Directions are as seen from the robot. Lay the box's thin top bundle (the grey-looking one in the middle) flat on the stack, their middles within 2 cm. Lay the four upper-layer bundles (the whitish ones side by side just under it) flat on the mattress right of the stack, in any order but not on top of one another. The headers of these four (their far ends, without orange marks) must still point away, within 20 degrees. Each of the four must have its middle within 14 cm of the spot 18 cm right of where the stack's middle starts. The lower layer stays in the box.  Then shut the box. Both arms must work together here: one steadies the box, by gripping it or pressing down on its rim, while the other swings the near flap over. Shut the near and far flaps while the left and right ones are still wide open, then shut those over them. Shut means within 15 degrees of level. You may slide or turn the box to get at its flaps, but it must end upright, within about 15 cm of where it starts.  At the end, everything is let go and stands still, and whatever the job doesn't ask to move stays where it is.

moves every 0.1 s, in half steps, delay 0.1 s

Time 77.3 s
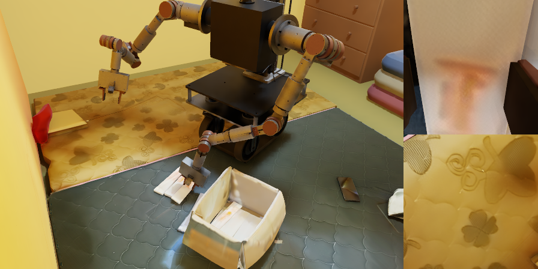C534 R384718641479595479402480506072e404695719 L485802571475595516418470548043e574699552

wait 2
L500502500500500503500
L500504500
L501506499
L500504500e503508519
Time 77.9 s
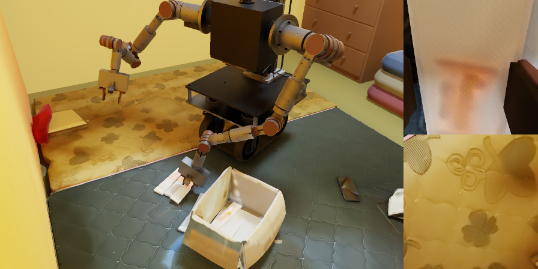C534 R384718641479595479402480506072e404695719 L484801570473595516418469548042e574699552

L500504500e505508520
L500506503
L500506500
L500500500
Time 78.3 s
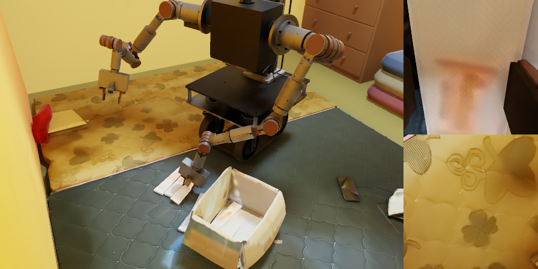C534 R384718641479595479402480506072e404695719 L484802571473595516418469548042e574700554

L500500500
L500500500
L501498499
L503496500
hold
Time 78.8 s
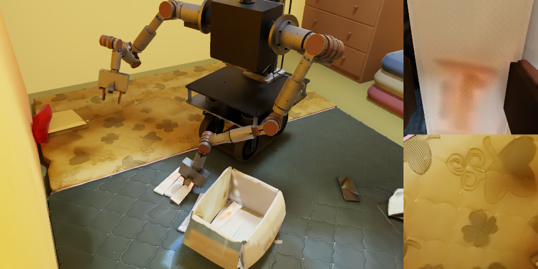C534 R384718641479595479402480506072e404695719 L485802571473595516418469549043e575700554

L500500500500500500514
L499500499500498500509
hold
hold
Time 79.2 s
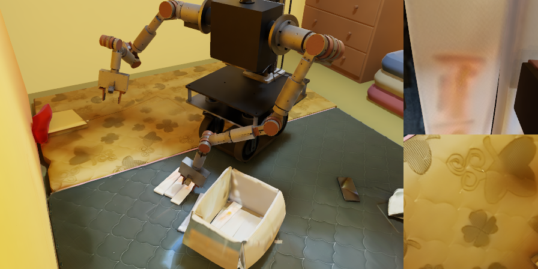C534 R384718641479595479402480506072e404695719 L484802571473595516418469548052e575701554

hold
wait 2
L504472499
L507446496
L504464496
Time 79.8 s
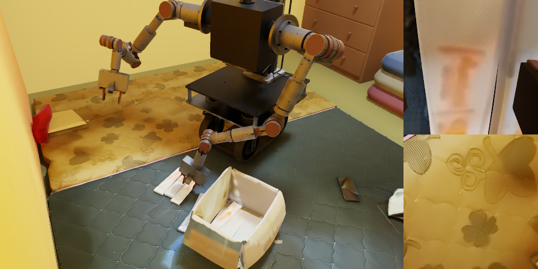C534 R384718641479595479402480506072e404695719 L485798570473595516418469548052e577701553

L500492497
L500500500
hold
hold
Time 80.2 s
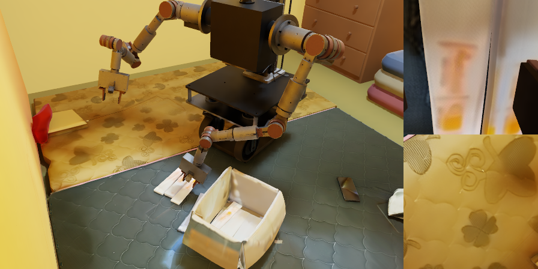C534 R384718641479595479402480506072e404695719 L485795570473595516418469548052e579702550

hold
L518466481497502497520
L536430462496504493520
L542418454496502493506
L541416455495502494500e536502468
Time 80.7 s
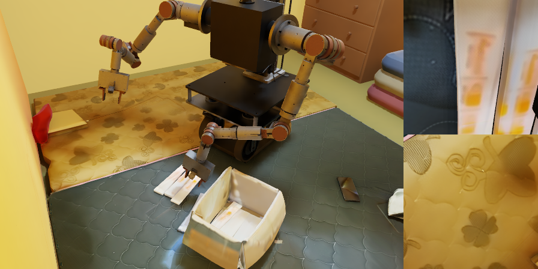C534 R384718641479595479402480506072e404695719 L492786566477596515417473549072e584702545

L541416455495502494500e530500473
L538418458496502493500
L539418454495502494500
L539418454495502494500
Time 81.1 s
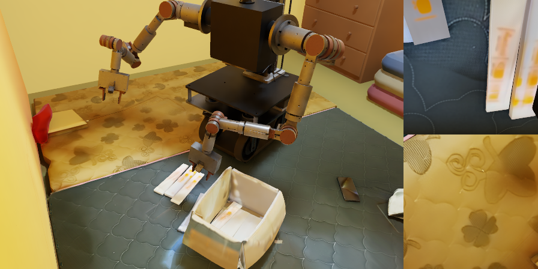C534 R384718641479595479402480506072e404695719 L501769557483598511417480552072e589701537

L542422451495502494500
L545424449496502496500
L551430443497502494500
L551434440496502496500
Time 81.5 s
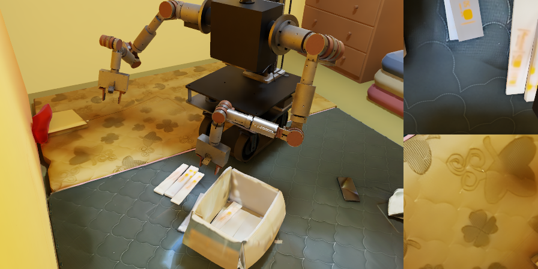C534 R384718641479595479402480506072e404695719 L511752547488599509417486554072e594697527

L554440438496502496500
L559444437496502496500
L559444434496502496500
L559446434496502496500
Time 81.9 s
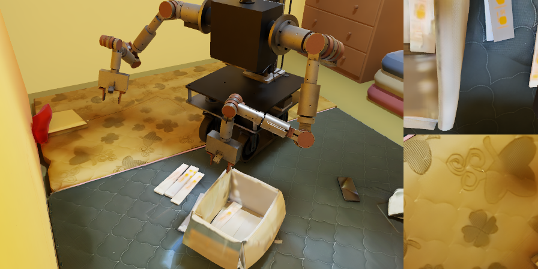C534 R384718641479595479402480506072e404695719 L523740534492600506418490556072e601691517

L559446434496500496500
L562446434496500496500
L560446435496502496500
L560446435496502496500
